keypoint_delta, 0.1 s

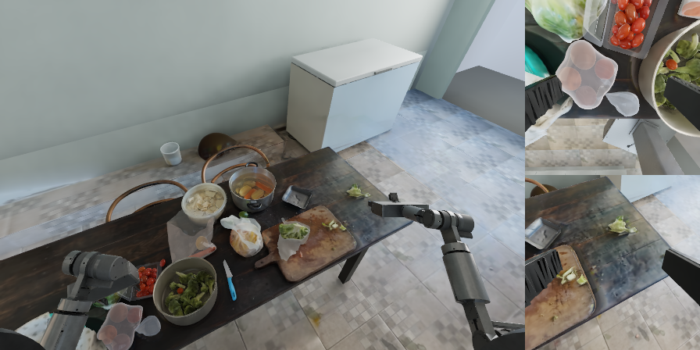R 499 825 650, -1 68 73, 100 1 1, 96. L -480 888 311, -4 99 9, 89 0 45, 96. Base. Camera 1090, 0 71 71, 100 0 0

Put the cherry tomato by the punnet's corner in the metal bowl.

R500500500 L500500500500500500500500500 B510499496
